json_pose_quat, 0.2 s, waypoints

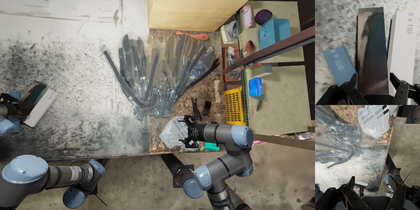R 379 -200 422, 0 50 -87, -100 0 0, 88. L 512 726 30, 14 -10 -99, -41 -91 4, 87. Camera 450 22 1197, 7 -15 -99, -1 -99 15
{"right": {"position": [0.379, -0.200, 0.422], "rotation": [0.182, -0.683, 0.684, 0.182], "gripper": 0.088}, "left": {"position": [0.512, 0.726, 0.030], "rotation": [0.035, 0.974, -0.208, 0.079], "gripper": 0.087}}

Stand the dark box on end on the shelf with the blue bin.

{"right": {"position": [0.379, -0.201, 0.422]}, "left": {"rotation": [0.039, 0.975, -0.204, 0.080], "gripper": 0.048}}
